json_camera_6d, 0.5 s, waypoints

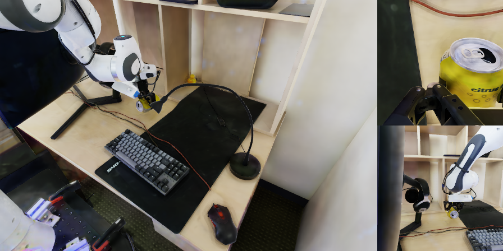R -205 -102 1003, 11 66 75, -79 -40 46, 59. Camera 635, 0 -76 -65
{"arm": {"position": [-0.205, -0.102, 1.003], "rotation": [-0.604, 0.639, -0.476, -0.790, -0.401, 0.463], "gripper": 0.059}}

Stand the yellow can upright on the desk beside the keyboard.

{"arm": {"position": [-0.281, -0.128, 0.923], "rotation": [-0.681, 0.120, -0.722, -0.675, -0.484, 0.557], "gripper": 0.059}}
